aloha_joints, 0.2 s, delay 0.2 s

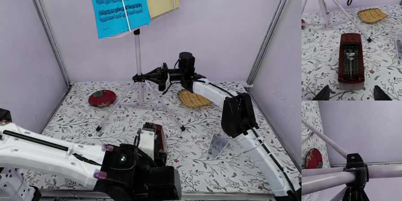R joints 28 159 148 11 -67 -87, 505 50 221, -9 100 -1, 6 1 100, 9. L joints -92 101 79 -51 -59 -71, 132 25 187, 86 -18 -48, -20 -98 1, 59. Camera -177 10 653, 76 3 -65, 3 -100 -1
[-1.600, 1.764, 1.382, -0.885, -1.026, -1.237, 0.65, 0.493, 2.777, 2.586, 0.184, -1.177, -1.516, 0.10]

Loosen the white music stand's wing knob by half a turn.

[-1.600, 1.764, 1.382, -0.885, -1.026, -1.237, 0.66, 0.494, 2.776, 2.586, 0.185, -1.174, -1.516, 0.06]
